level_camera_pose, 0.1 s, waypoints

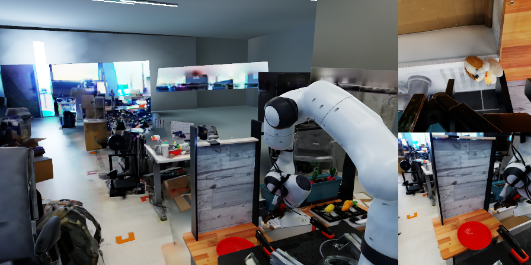R 364 691 1091, -16 83 53, -97 -3 -24, 86. Camera 763, 0 22 98, 100 0 0
R591673523484583553403497476086

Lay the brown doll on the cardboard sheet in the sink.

R591675525484583553403497477086
